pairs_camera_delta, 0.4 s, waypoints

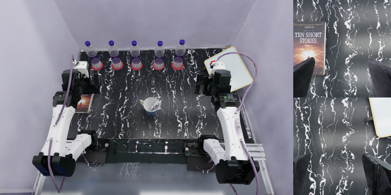R 308 -57 862, 4 -41 91, 100 2 -4, 90. L -300 -64 885, 5 -42 91, 100 2 -5, 90. Camera 958, -3 -49 -87

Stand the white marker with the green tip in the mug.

done
